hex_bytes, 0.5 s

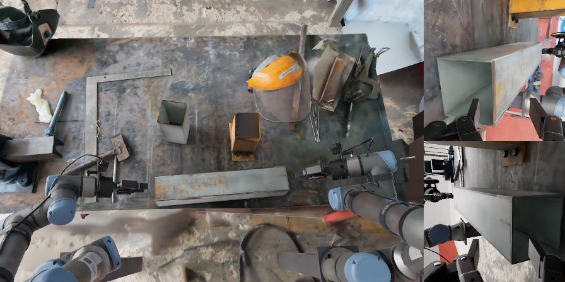R 331 1099 262, -90 42 -6, 42 91 4, 56. L -257 1101 215, 90 42 7, 42 -91 3, 56. Camera 1226, 0 94 34, 100 0 0

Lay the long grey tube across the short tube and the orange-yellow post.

81680B95E7FB8037F75EA7F17FE96A8018067FA5E9
